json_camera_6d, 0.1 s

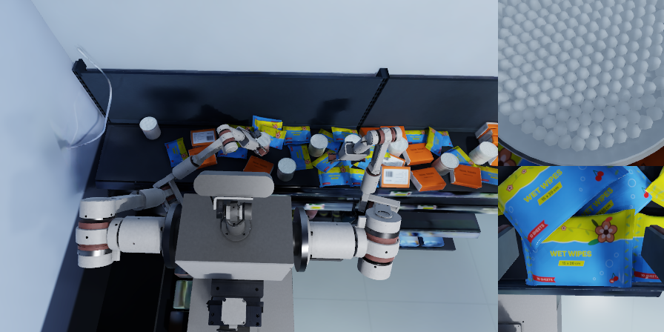R 381 -15 1221, 0 23 97, 100 2 -1, 78. L 58 -93 1325, 47 11 88, 54 74 -39, 72. Camera 1171, 0 -47 -88
{"right": {"position": [0.381, -0.015, 1.221], "rotation": [0.023, -0.973, 0.228, 1.000, 0.022, -0.007], "gripper": 0.078}, "left": {"position": [0.058, -0.093, 1.325], "rotation": [0.696, -0.658, -0.289, 0.545, 0.745, -0.385], "gripper": 0.072}}

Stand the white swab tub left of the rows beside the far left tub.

{"right": {"position": [0.381, -0.015, 1.221], "rotation": [0.024, -0.973, 0.228, 1.000, 0.023, -0.008], "gripper": 0.078}, "left": {"position": [0.058, -0.094, 1.323], "rotation": [0.690, -0.660, -0.296, 0.546, 0.743, -0.387], "gripper": 0.057}}
